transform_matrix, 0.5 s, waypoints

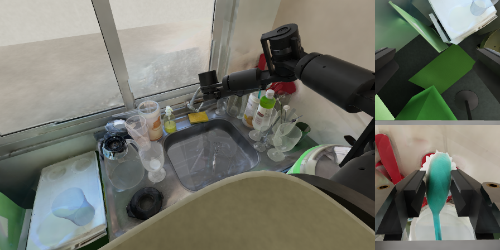R 555 -739 259, 4 -99 -15, -99 -6 15, 28. L 458 426 410, 28 -1 -96, -64 -75 -18, 78. Base. Head -32 46. Camera 107 -31 730, 59 -37 -72, -52 -85 1
right matrix: 0.154 -0.987 0.041 0.555 -0.141 -0.063 -0.988 -0.739 0.978 0.146 -0.149 0.259; gripper: 0.028
left matrix: 0.718 -0.638 0.277 0.458 -0.663 -0.749 -0.005 0.426 0.211 -0.180 -0.961 0.410; gripper: 0.078
base: 0.000 0.000 0.000
head: -0.551 0.800

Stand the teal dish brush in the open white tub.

right matrix: 0.161 -0.986 0.045 0.555 -0.143 -0.068 -0.987 -0.739 0.977 0.152 -0.151 0.245; gripper: 0.038
left matrix: 0.725 -0.637 0.262 0.459 -0.659 -0.752 -0.006 0.426 0.201 -0.168 -0.965 0.410
base: 0.000 0.000 0.001
head: -0.547 0.799
